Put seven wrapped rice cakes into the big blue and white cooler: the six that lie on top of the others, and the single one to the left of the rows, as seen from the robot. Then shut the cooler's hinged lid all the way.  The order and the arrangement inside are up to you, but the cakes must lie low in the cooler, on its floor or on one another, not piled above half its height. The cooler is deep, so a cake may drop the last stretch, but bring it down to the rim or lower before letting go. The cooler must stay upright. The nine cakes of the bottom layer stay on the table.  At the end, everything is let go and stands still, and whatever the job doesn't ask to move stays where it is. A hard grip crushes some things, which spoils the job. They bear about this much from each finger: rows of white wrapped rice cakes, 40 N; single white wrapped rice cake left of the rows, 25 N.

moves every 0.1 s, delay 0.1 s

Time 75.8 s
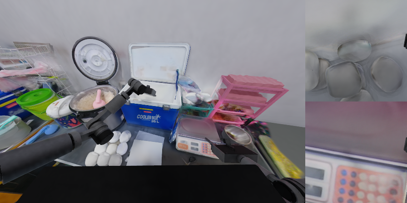C540 R602644320501559581600500499092e615626195 L496617411531571563590500456092e436588307 E500539

hold
hold
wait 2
R494489511501500500500 L494488490
R487479522503499500500 L489476479
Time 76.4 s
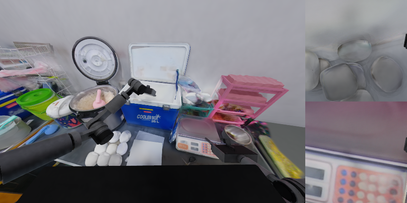C540 R601642323501559581600500498092e613630204 L495613408532571563589500455092e435590306 E500539

R481468534505499500500 L484467469500501500500
R478462541505499500500 L481462463
R476458544506498500500 L479461460
R475458544506498500500 L478464457
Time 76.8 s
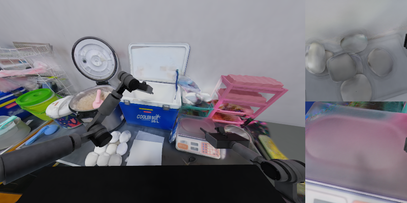C540 R592628337500553585600500500092e607638229 L488599395532570563589500455092e433593306 E500539

R475458544505499500500 L475474453497499501500
R475458544505499500500 L472484449495498502500
R478459545505498500500 L470496448494497503500
R480460546504498500500 L470506448493497504500
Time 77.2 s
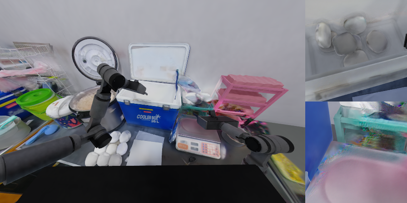C540 R582611356498548588600500502092e597637262 L476591373529575560590499457092e432595305 E500539

R483462549503499500500 L470511448493497504500
R486463551503498500500 L469512448493497503500
R491465552 L474511456493497503500
R494467553500498500500 L479509464494497503500e508505494
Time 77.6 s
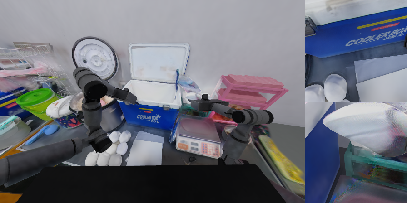C540 R577597377496545589600500504092e591626284 L464596352522582553592500462092e434599303 E500539

R496468554499498500500 L489505481497499501500
R498469554499498500500 L498502495
R499474546
R499478538500498500500
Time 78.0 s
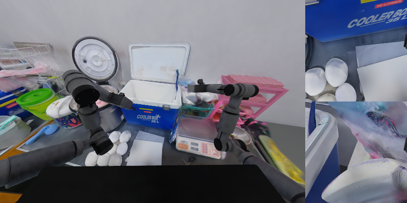C540 R575585399494547588600500507092e589613299 L461597347521584551593500463092e435599302 E500539

R499487520
R500494505
hold
hold
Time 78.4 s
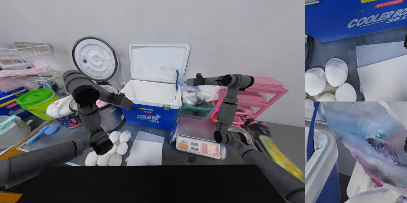C540 R575582404493547588600500508092e589607304 L461597347521584550593500463092e435600302 E500539

R497508502497501500460
R494515505495501500460
R493518506494501500460
R494517506494501499460
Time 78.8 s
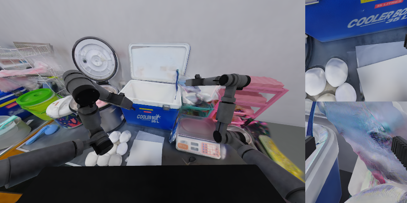C540 R573587406494552585600500507056e587606304 L461597347521584550593500463092e435600302 E500539

R494517506494501499460
R494517506494501500460
R493517506494501500470e487495502
R494516507494501500484e486494501
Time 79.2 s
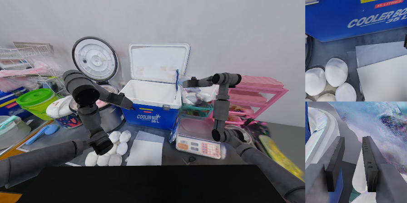C540 R571595408496560580600500506003e585604305 L461597347521584550593500463092e435600302 E500539

R494517508495501500500
R495517510495501500500
R496519514496501500500
R498519517497501499500
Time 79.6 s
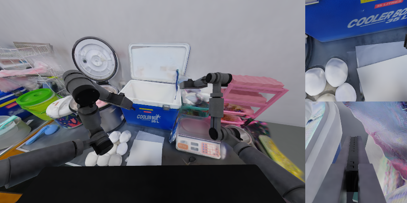C540 R569604414497566575600500504000e582601306 L461597347521584550593500463092e435600301 E500539

R499520518497501499500
R500519519497500500500
R500519519497500500500
R501518518497501500500e495489504
